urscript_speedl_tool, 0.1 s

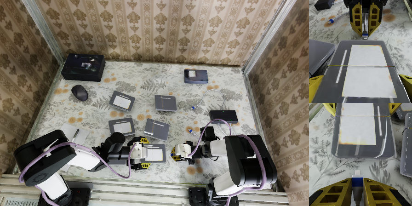R 101 862 259, -86 50 5, -5 -18 98, 12. L -20 836 256, 88 47 13, 6 16 -99, 83. Camera 884, 1 85 53, 100 -1 0

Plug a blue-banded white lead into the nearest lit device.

speedl(in_tool([0.000, 0.000, 0.000, 0.00, 0.00, 0.00]), a=5) # right
rq_move(255) # right
speedl(in_tool([0.010, 0.004, -0.005, 0.00, 0.00, 0.00]), a=5) # left
rq_move(137) # left
